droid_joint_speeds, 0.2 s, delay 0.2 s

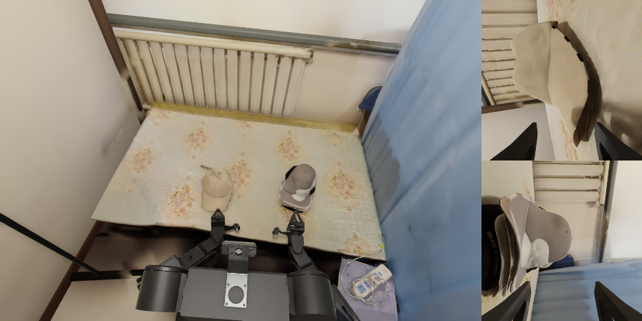R joints 6 33 26 -99 66 -15 30, 413 -260 121, 100 -4 7, -7 1 100, 55. L joints 10 -21 -50 92 -57 -1 -54, 433 117 44, 96 11 -25, -25 -2 -97, 49. Camera -118 -3 1204, 62 2 -79, 5 -100 2

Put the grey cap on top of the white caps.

[0.00, 0.00, 0.00, 0.00, 0.00, 0.00, 0.00, 0.44, -0.06, -0.03, -0.02, 0.18, -0.02, -0.08, -0.09, 0.50]
